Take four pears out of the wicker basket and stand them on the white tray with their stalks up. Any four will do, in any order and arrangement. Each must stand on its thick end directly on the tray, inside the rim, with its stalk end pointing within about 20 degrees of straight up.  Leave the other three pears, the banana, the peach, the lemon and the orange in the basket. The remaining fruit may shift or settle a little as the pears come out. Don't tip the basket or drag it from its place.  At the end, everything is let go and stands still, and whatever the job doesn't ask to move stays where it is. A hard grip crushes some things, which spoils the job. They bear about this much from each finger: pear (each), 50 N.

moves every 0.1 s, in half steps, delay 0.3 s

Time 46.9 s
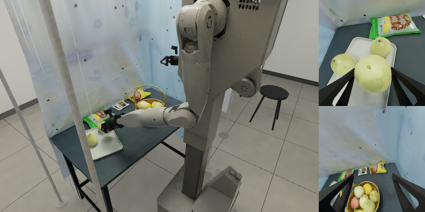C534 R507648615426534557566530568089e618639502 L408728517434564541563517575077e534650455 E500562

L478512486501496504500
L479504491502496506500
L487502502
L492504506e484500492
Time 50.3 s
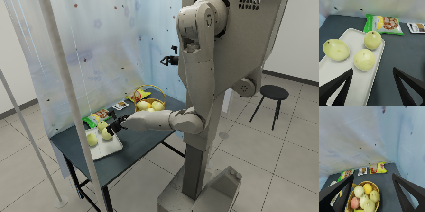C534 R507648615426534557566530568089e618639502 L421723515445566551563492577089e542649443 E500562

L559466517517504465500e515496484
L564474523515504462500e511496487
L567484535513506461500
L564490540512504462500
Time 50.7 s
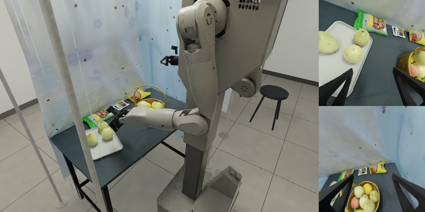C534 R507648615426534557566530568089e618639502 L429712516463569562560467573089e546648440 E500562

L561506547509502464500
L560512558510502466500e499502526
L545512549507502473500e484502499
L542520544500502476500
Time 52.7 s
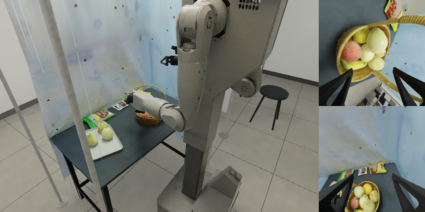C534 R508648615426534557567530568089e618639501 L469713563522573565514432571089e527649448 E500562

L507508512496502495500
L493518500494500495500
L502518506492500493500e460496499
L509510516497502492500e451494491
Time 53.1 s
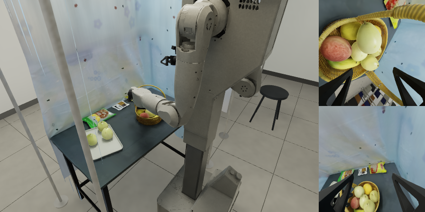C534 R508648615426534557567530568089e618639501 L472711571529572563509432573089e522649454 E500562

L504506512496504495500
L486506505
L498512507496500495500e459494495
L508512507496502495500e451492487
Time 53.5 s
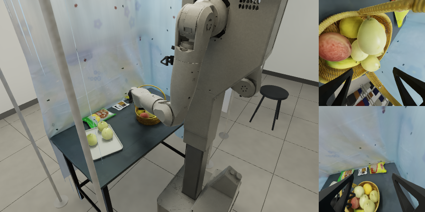C534 R508648615426534557567530568089e618639501 L475714574532573561506435575089e517649454 E500562

L499512496496504498500
L480506490
L494506492
L506508495
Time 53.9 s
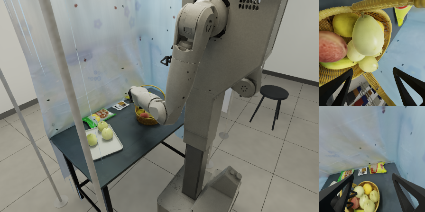C534 R508648615426534557567530568089e618639501 L476714576535573559504436576089e511648454 E500562

L508508497
L505508496
L503504498
hold
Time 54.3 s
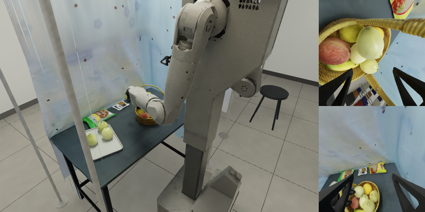C534 R508648615426534557567530568089e618639501 L472714575533573559504436577089e509647453 E500562

hold
L495520514
L489536525500502503500
L490530520e457490516
L487514527e452488513
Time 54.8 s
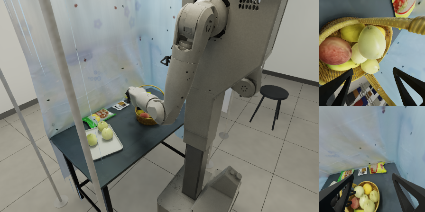C534 R508648615426534557567530568089e618639501 L473715575534573559504436577089e508647454 E500562

L478514524
L463522514
L479520513
L494508512e471490504
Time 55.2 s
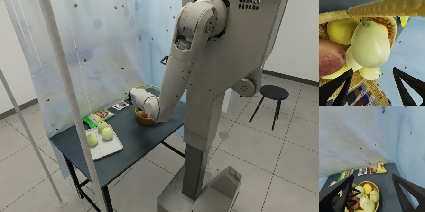C534 R508648615426534557567530568089e618639501 L475721580536572559505435576089e503646458 E500562

L501506514e468490501
L490508510
L471508504
L480508507
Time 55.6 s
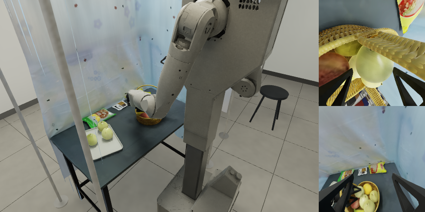C534 R508648615426534557567530568089e618639501 L473725582535573558505436577089e499644461 E500562

L490510510e477490509
L493510508e475490506
L490500507
L484496502
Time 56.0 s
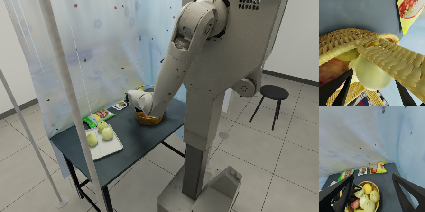C534 R508648615426534557567530568089e618639501 L470727583534574558505437577089e496643463 E500562

L492496503
L494498502
L496498501
L496498501
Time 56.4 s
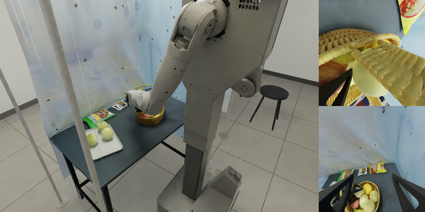C534 R508648615426534557567530568089e618639501 L470728585535574558506437577089e493642464 E500562

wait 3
L497500500500500500494
L500500500500500500494
L500500500500500500488
L500500500500500500488
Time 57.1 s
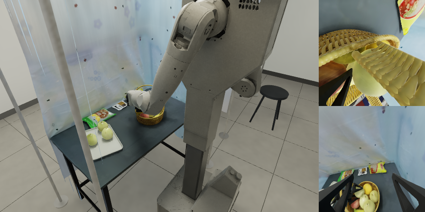C534 R508648615426534557567530568089e618639501 L470728585534574558505437577088e493642464 E500562

L500500500500500500488
L500500500500500500488
L500500500500500500494
L500500500500500500494
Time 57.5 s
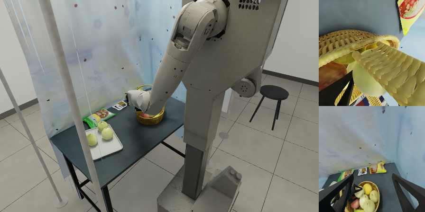C534 R508648615426534557567530568089e618639501 L470728585534574558506437577073e493642464 E500562

L501484487500500503494
L500466476501498504504
L490454453499498516500
L487452438498498524500
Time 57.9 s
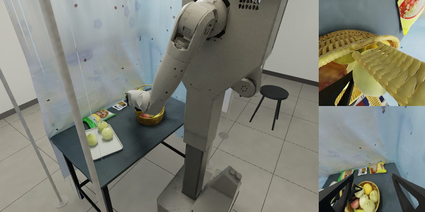C534 R508648615426534557567530568089e618639501 L470728584534574558506437577073e493642462 E500562

L477460435496500528500
L469472434496498528500
L465482442494498526500
L464480447497500522500
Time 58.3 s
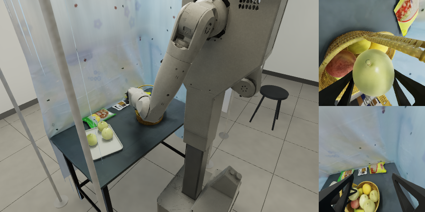C534 R508648616426534557567530568089e618639501 L467720575524579556512441580073e493643450 E500562

L460486445495500524500
L459486443495498524500
L474490462499498516500
L474492462498500514500
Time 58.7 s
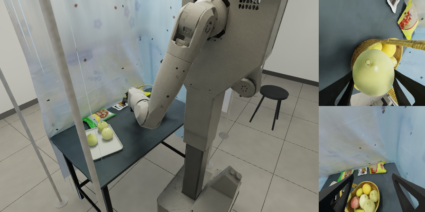C534 R508648616426534557567530568089e618639501 L459718562508585552521448582073e492641436 E500562

L462494451497500520500
L454490447497500522500
L469494461498500514500
L469498458496498515500e505492469
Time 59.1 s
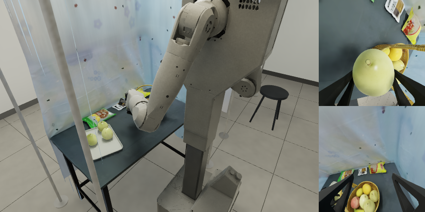C534 R508648616426534557567530568089e618639501 L453717553497587550526453584073e490638428 E500562

L463496453497498520500e508490464
L461494447497500522500
L478500459498500514500
L469502454496498515500
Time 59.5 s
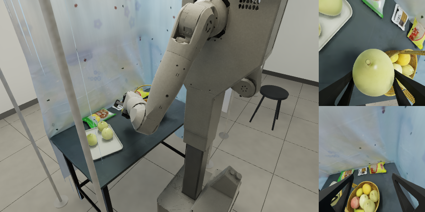C534 R508648616426534557567530568089e618639501 L444716543485587547531460586073e489635421 E500562

L463500453497498520500
L458498446495500524500
L473500460497500517500
L470502455497500517500e510492476
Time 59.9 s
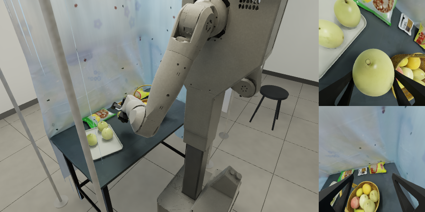C534 R508648616426534557567530568089e618639501 L438717533474586544534466588073e489633414 E500562

L465504452497500520500e511492475
L460508445494498522500
L478510459495498514500
L471508457496498515500
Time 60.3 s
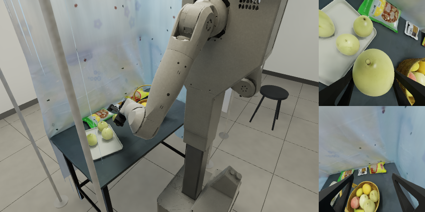C534 R508648616426534557567530568089e618639501 L430718524462583541538473588073e489630409 E500562

L459506453495498521500
L452508444495498524500
L467508458496498515500
L469510458495498514500
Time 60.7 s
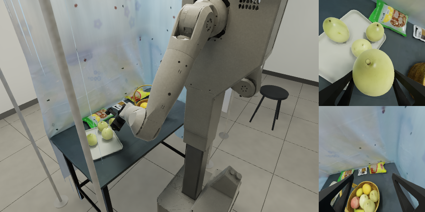C534 R508648616426534557567530568089e618639501 L424720515452579538540481590073e490629405 E500562

L460514452494498519500
L452512448495500524500e511502495
L466508460496500515500e512502496
L466512460496496515500
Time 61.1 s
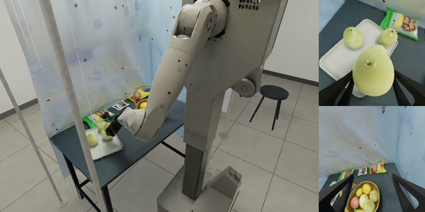C534 R508648616426534557567530568089e618639501 L417722505442574534540489591073e490627402 E500562

L464522454493496520500
L455520451493498525500
L469510471496498515500
L466514473496498518500
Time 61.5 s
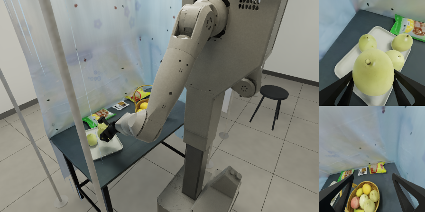C534 R508648616426534557567530568089e618639501 L408725495433567531540497592073e491627401 E500562

L461520474496498525500
L461524474496498525500
L481518484497498512500
L488518494498500507500
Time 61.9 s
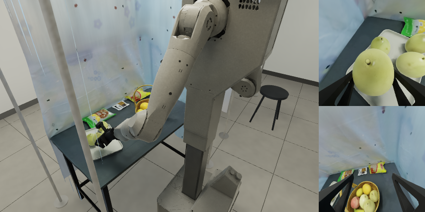C534 R508648616426534557567530568089e618639501 L400729487422556528538507592073e491629403 E500562

L488518504500502507500
L483518500501500509500e511520532
L490518500500498507500e511518529
L498516501
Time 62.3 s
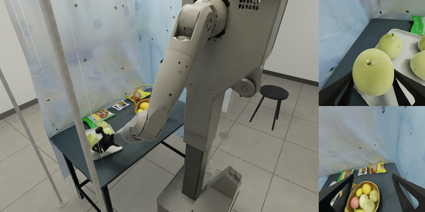C534 R508648616426534557567530568089e618639501 L398734483419552526537512592073e492631407 E500562

L500512507
L496508508
L491506509
L494508509
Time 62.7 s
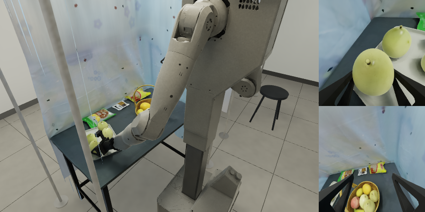C534 R508648616426534557567530568089e618639501 L397739481417550524535514593073e494634412 E500562

L496506508
L496500508
L498498507
L497494510
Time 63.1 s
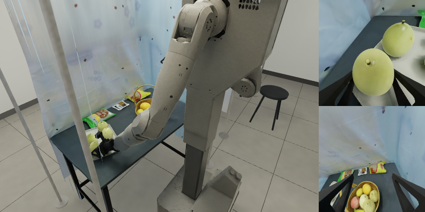C534 R508648616426534557567530568089e618639501 L396742481417550524535514593073e494635414 E500562

L496494508
L496494508
L496494508
L498494507
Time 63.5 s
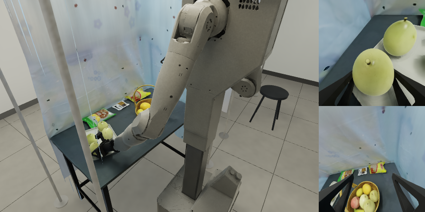C534 R508648616426534557567530568089e618639501 L396742481417550524535514593073e494636415 E500562

L500496503
L501498502
hold
hold
hold
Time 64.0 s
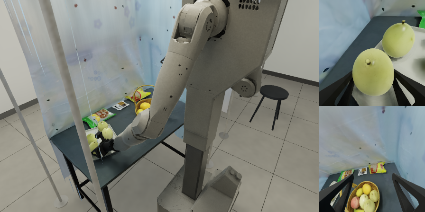C534 R508648616426534557567530568089e618639501 L395742482416549525535514593073e494636415 E500562

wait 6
L500506500494500495500
L502510499489500491500
L498506501490500493500
L496506501492502493500
L498506497495500496500
L499506496
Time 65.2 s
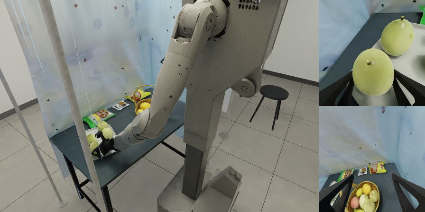C534 R508648616426534557567530568089e618639501 L396742482418553522536516592073e493636416 E500562

L501506494
L502504496
L502504496
L501506494
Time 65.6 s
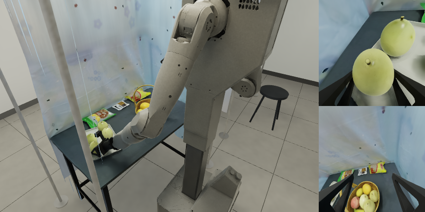C534 R508648616426534557567530568089e618639501 L395742483419554522536518592073e493635416 E500562

L502506496
L500504497
hold
L504500495499500498518
L506500491502500499518
L515488487500500500513
L526474488
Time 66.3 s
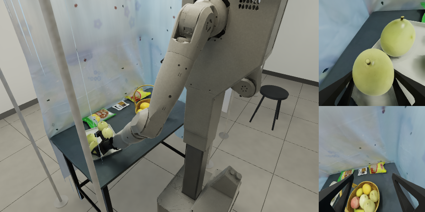C534 R508648616426534557567530568089e618639501 L395743483419555521536518591075e493635415 E500562

L529452492
L525438494
L521430492
L523432491
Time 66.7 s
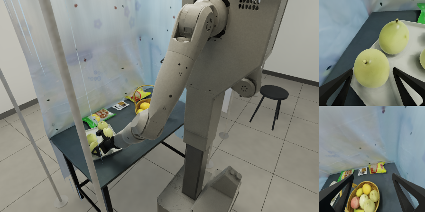C534 R508648616426534557567530568089e618639501 L399739482420555522537518591089e493633411 E500562

L516462491
L510492493e511496487
L502504493e512504499
L504504499
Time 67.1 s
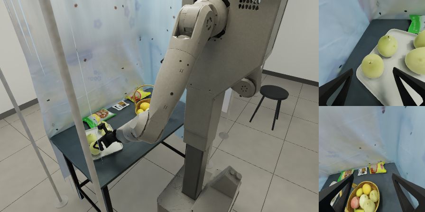C534 R508648616426534557567530568089e618639501 L403726482419555522537518591089e493628400 E500562

L504504499
L503504498
hold
hold
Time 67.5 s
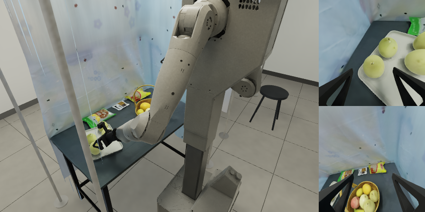C534 R508648616426534557567530568089e618639501 L403725482419555521536518592089e494627399 E500562

hold
hold
hold
hold
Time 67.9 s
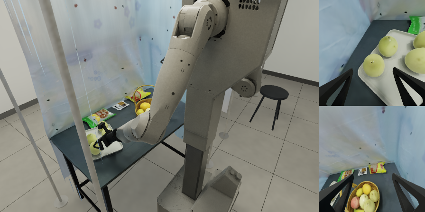C534 R508648616426534557567530568089e618639501 L403725481419555521536518591089e494627399 E500562

hold
hold
hold
hold
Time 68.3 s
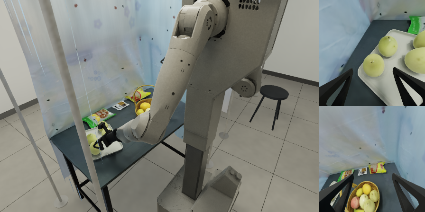C534 R508648616426534557567530568089e618639501 L404725481419555521536518591089e494627399 E500562

hold
hold
hold
hold
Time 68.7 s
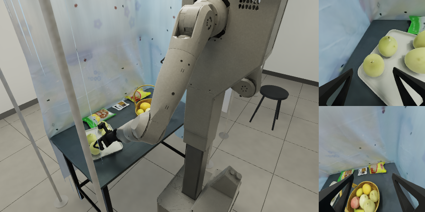C534 R508648616426534557567530568089e618639501 L404725481419555521536518591089e494627399 E500562

hold
hold
hold
hold
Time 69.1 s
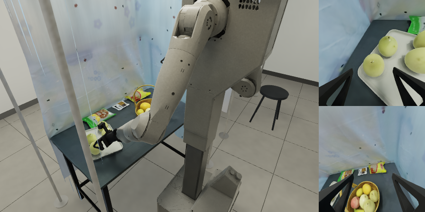C534 R508648616426534557567530568089e618639501 L404725481419555521536518591089e494627399 E500562

done
